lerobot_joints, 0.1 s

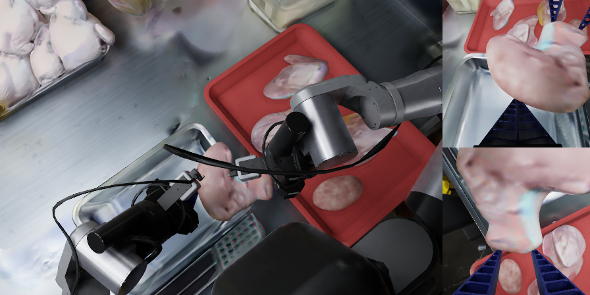R joints -71 -93 45 -141 -105 79 -83, 246 -197 196, 7 21 -97, 90 -44 -3, 45. L joints -44 34 -23 -126 68 83 106, 327 -51 191, 14 -73 -66, -99 -11 -9, 0. Camera 141 23 1026, 26 -20 -94, -61 -79 0
{"right_j1.pos": -70.8, "right_j2.pos": -92.6, "right_j3.pos": 45.3, "right_j4.pos": -140.7, "right_j5.pos": -105.1, "right_j6.pos": 79.0, "right_j7.pos": -83.5, "right_grip.pos": 44, "left_j1.pos": -44.3, "left_j2.pos": 33.7, "left_j3.pos": -22.8, "left_j4.pos": -125.9, "left_j5.pos": 67.8, "left_j6.pos": 83.2, "left_j7.pos": 105.8, "left_grip.pos": 0}

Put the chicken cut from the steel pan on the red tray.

{"right_j1.pos": -68.7, "right_j2.pos": -97.2, "right_j3.pos": 44.3, "right_j4.pos": -141.6, "right_j5.pos": -106.7, "right_j6.pos": 75.6, "right_j7.pos": -87.2, "right_grip.pos": 43, "left_j1.pos": -45.5, "left_j2.pos": 31.3, "left_j3.pos": -24.9, "left_j4.pos": -127.1, "left_j5.pos": 66.0, "left_j6.pos": 83.3, "left_j7.pos": 103.3, "left_grip.pos": 0}
